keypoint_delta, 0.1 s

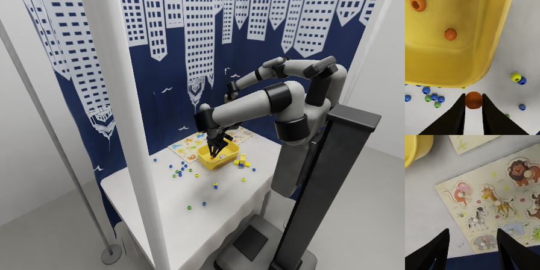R 183 640 1132, 11 99 -11, -33 14 93, 50. L 58 660 818, -21 96 -17, 67 2 -74, 17. Camera 772, 0 55 84, 100 0 0

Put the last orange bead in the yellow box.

R503499511501499500503500491 L512507531498502516517503495
